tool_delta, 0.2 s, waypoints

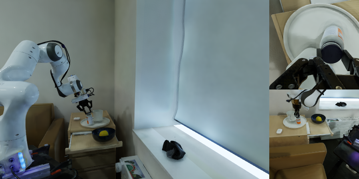R -411 388 1402, 31 94 17, -94 32 -7, 39. Camera 547, 0 13 99, 100 1 0

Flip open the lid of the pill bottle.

R503494510494502502461
